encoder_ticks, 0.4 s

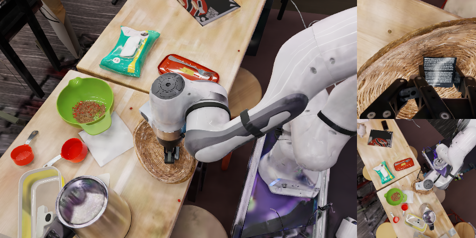R joints 11 -23 11 -154 6 132 -1, 361 145 39, 1 -1 -100, -31 95 -1, 43. Camera 215 482 848, 17 -49 -86, -95 -33 -1
2173,1781,2176,298,2114,3552,2040,43

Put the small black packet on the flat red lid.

2173,1724,2167,357,2117,3430,2036,2
